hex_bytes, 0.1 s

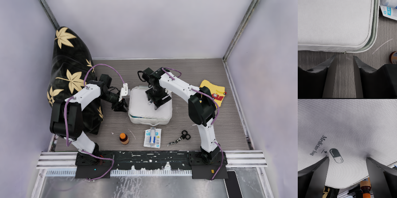R 8 842 474, 3 100 7, 54 4 -84, 70. L -152 846 447, 77 63 -7, 1 -11 -99, 31. Camera 947, -2 86 51, 100 2 0

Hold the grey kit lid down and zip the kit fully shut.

80080080080080080037B7F97F78017F081680DA5B
